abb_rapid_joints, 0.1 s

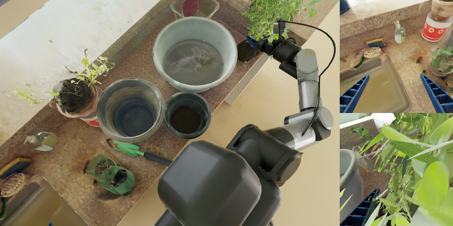R joints 26 -54 -46 -64 57 -42 29, 261 -744 132, 88 -26 -40, -35 -92 -18, 66. L joints 16 52 54 -123 -87 -77 -65, 344 407 252, 75 -31 -58, -40 -91 -3, 101. Camera 132 4 1018, 19 -22 -96, -75 -66 0
T_ROB_R: MoveAbsJ [26.2,-53.6,-46.4,-64.0,56.8,-42.1,29.2], vmax, fine, tool0;
T_ROB_R: g_MoveTo 65.9;
T_ROB_L: MoveAbsJ [16.1,51.7,53.5,-122.6,-86.8,-77.0,-65.4], vmax, fine, tool0;
T_ROB_L: g_MoveTo 101.0;

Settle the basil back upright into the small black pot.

T_ROB_R: g_MoveTo 25.6;
